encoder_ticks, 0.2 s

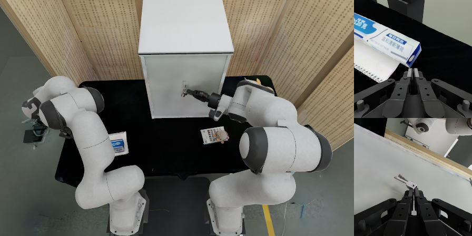R joints 14 -11 -18 -154 105 104 54, 463 -62 346, 40 92 1, -39 16 91, 2. L joints 21 43 26 -99 -12 92 148, 330 575 71, -54 -46 -70, -65 76 0, 4. Camera -194 2 1182, 52 0 -86, 1 -100 1
2204,1918,1847,292,3238,3232,2663,2,2286,2534,2343,921,1912,3096,3732,4

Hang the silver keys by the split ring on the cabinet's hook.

2203,1912,1846,290,3234,3235,2666,0,2286,2534,2343,921,1912,3096,3732,4
